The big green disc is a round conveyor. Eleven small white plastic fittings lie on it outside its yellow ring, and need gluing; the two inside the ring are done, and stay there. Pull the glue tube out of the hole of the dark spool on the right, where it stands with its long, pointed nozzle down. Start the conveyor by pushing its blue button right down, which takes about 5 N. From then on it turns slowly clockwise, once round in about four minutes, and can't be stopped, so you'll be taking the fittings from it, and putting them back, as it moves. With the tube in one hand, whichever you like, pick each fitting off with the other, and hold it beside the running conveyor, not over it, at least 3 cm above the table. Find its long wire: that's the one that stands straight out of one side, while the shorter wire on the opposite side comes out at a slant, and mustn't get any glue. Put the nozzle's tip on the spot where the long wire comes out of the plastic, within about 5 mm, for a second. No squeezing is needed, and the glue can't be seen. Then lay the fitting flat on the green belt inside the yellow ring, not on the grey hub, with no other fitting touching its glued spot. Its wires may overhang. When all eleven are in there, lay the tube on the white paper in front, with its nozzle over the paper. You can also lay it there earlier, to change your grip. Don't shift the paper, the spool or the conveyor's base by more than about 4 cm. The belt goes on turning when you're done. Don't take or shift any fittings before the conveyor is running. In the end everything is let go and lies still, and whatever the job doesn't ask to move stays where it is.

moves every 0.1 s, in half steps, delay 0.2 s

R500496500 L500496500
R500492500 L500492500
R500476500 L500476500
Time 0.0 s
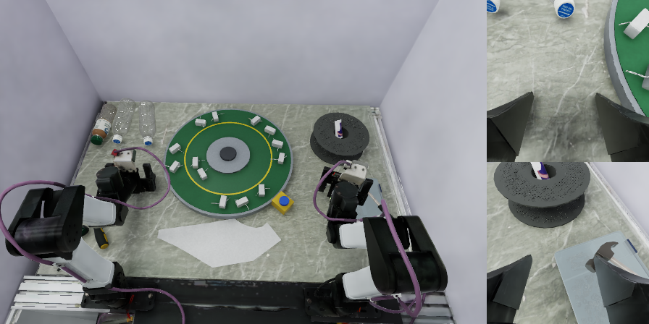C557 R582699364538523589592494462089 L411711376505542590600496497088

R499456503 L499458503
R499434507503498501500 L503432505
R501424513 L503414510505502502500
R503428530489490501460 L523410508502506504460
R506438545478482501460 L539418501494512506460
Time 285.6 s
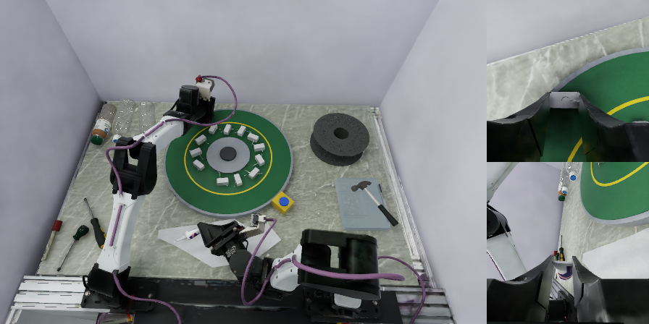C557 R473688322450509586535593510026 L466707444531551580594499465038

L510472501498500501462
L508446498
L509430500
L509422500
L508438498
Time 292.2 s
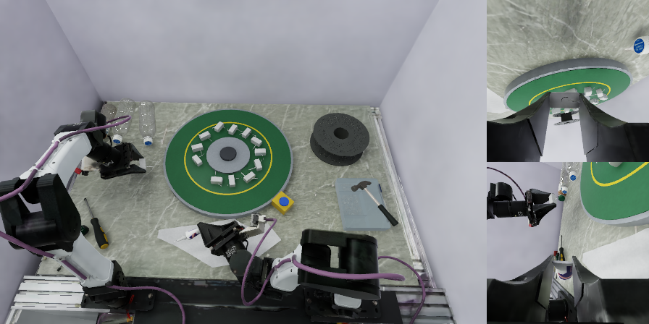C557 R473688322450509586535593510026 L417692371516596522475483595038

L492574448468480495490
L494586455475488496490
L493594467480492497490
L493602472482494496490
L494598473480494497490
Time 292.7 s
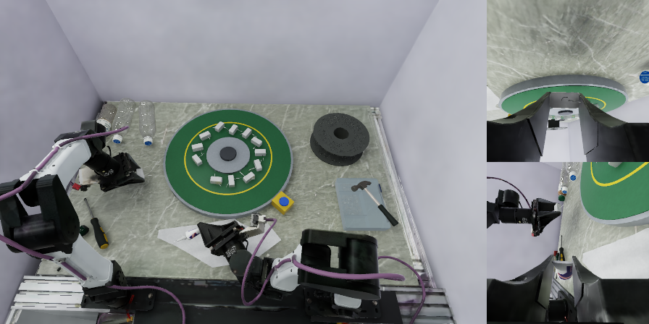C557 R473688322450509586535593510026 L415699365515598515461492592038

L494592473480496497490
L494574473482496496490
L495560471482496496490
L496552468479496495490
L497550465479496495490
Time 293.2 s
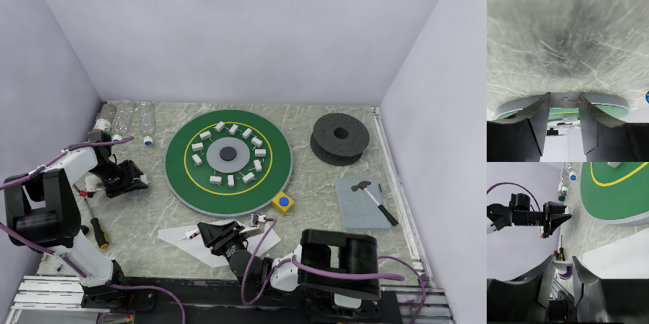C557 R473688322450509586535593510026 L415709366515598516460491591038

L498550463477496495490
L498548460477496495490
L497546458475496496490
L499546457475496496490
L498546455474496494490
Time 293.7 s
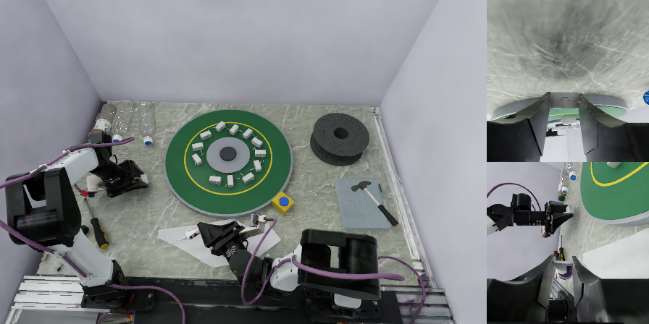C557 R473688322450509586535593510026 L415710367514597517460490591038

L500540459477498495490
L500524468482498496519
L503508480492500498519
L504500491497500499518
L503498496
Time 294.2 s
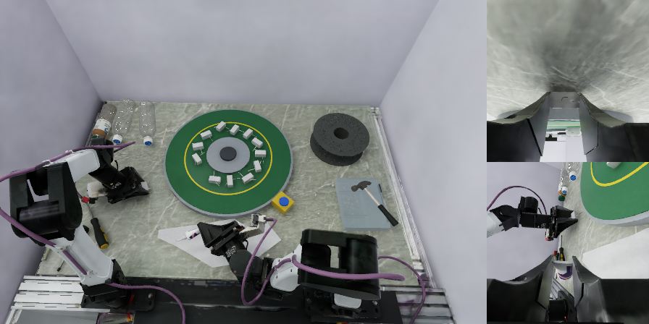C557 R473688322450509586535593510026 L414715362516598508458499591047

L501496502
L500496504
L500496504
L500490504
L500484504
L500464504
L500444504
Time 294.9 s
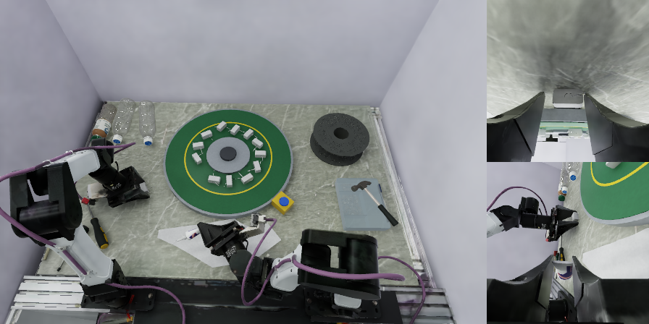C557 R473688322450509586535593510026 L415716361516598507458501591056

L499430510
L499424514507500501500
L500444512505500502500
L501464506
L500478504
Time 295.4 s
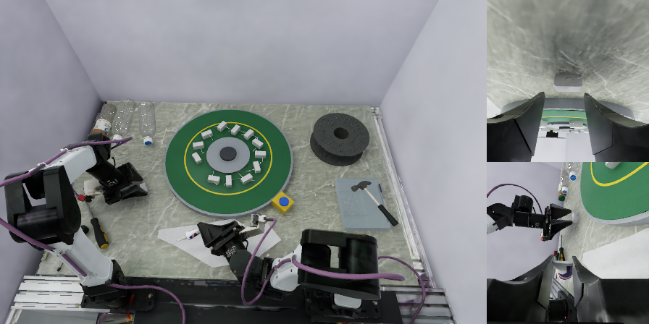C557 R473688322450509586535593510026 L415709361516598506458501591056

L499480507
L500480512507502501500
L499480514507502501500
L499482514507502501500
L499484510507502501500
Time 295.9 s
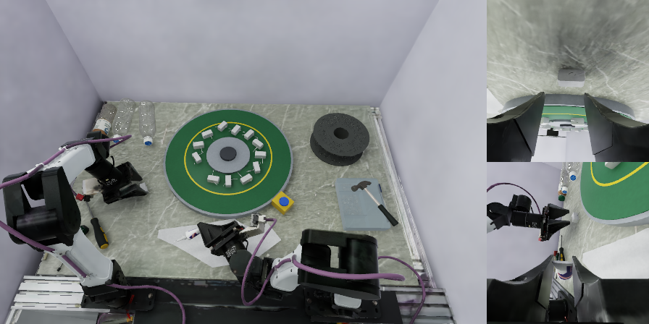C557 R473688322450509586535593510026 L415708360517599504458503591056

L500492504
hold
hold
L501504497
L501504497
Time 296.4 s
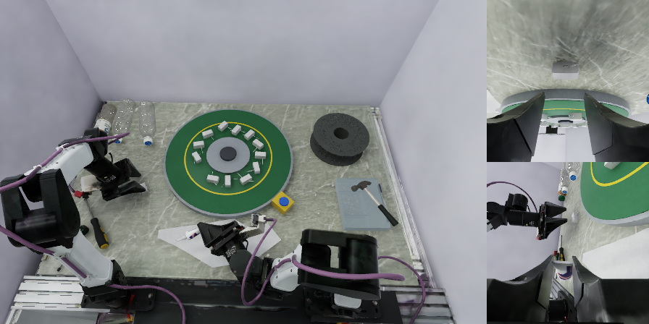C557 R473688322450509586535593510026 L414705362516598508458500591056

L501504497
L501504497
L501504497
L501504497
L501504497
L501504497
L501504497
L501504497498506501507
L501504497500512500507
L501504497503528501505
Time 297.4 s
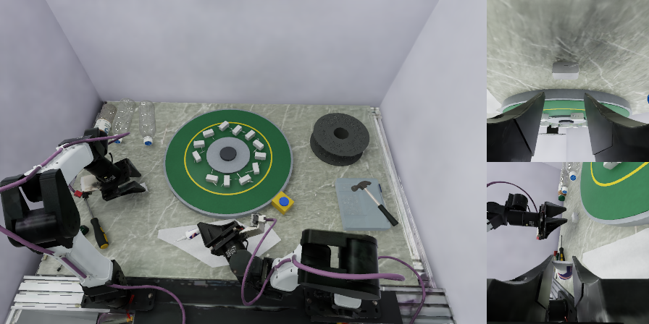C557 R473688322450509586535593510026 L414705362516598508459499591056

L502504499507540501500
L501502502510550501500
L498502505510556501500
L499502510510558501500
L499502510512560500500
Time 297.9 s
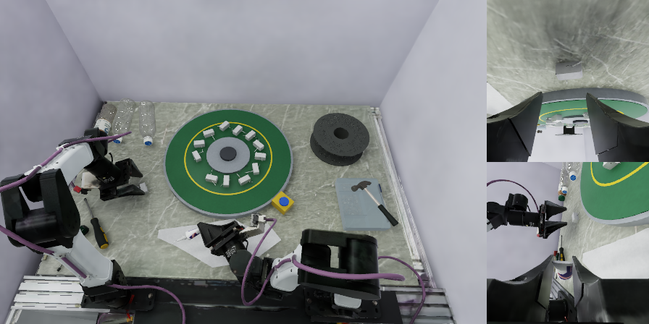C557 R473688322450509586535593510026 L415705361516598508477496597062

L501502506511560499500
L503500505512560498500
L501500506512560498500
L502500508513562499500
L502500508513562499500
